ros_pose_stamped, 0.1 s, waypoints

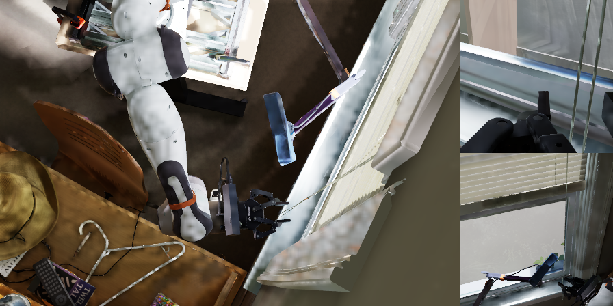R 464 512 160, -33 93 -14, 94 33 0, 44. Camera 659 406 1932, -17 -5 -98, -26 97 0
pose: {position: {x: 0.4643, y: 0.5120, z: 0.1598}, orientation: {x: -0.437, y: -0.616, z: -0.378, w: 0.535}}
gripper: {position: 0.0438}

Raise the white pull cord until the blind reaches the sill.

pose: {position: {x: 0.4650, y: 0.5152, z: 0.1590}, orientation: {x: -0.434, y: -0.622, z: -0.378, w: 0.531}}
gripper: {position: 0.0010}
